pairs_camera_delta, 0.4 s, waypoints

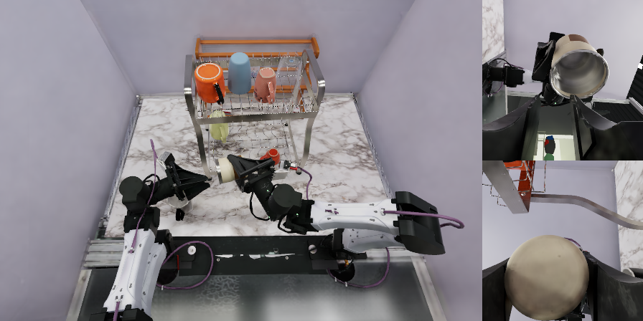R -17 9 652, -47 -78 41, 1 46 89, 67. L -112 60 659, 89 -41 21, -10 -62 -78, 35. Camera 855, 0 -49 -87

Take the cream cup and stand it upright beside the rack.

R: position x=+0 y=+0 z=+0 grip=-40 | L: position x=+10 y=-10 z=+1 rotation rx=+2.2 ry=-0.9 rz=-0.9 grip=+8
